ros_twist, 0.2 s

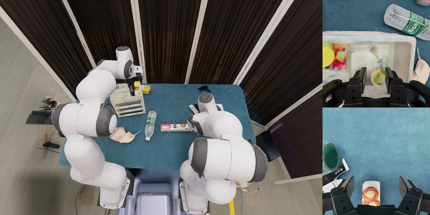R 385 -340 138, 3 -29 -96, -100 -8 -1, 64. L 536 182 223, -20 -6 -98, -95 -24 21, 28. Camera -100 -48 1187, 48 3 -87, 6 -100 0

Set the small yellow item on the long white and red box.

right_twist: {linear: {x: 0.000, y: 0.000, z: 0.000}, angular: {x: 0.00, y: 0.00, z: 0.00}}
right_gripper: {position: 0.065}
left_twist: {linear: {x: -0.002, y: -0.001, z: 0.002}, angular: {x: -0.01, y: 0.01, z: 0.00}}
left_gripper: {position: 0.000}
